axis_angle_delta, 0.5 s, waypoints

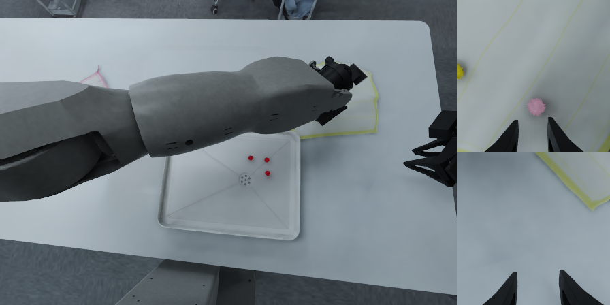R 419 -523 118, 18 24 -95, 79 -61 -1, 34. L 567 -348 36, 24 -30 -92, -77 -64 1, 23. Camera 323 -145 541, 19 8 -98, 8 -99 -7

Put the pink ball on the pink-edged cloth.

right position: 0.0 0.0 0.0; rotation: 0.45 -0.58 0.68 0.1; gripper: 3.4
left position: 0.7 -1.1 -1.8; rotation: -0.19 0.19 -0.96 0.5; gripper: 2.2
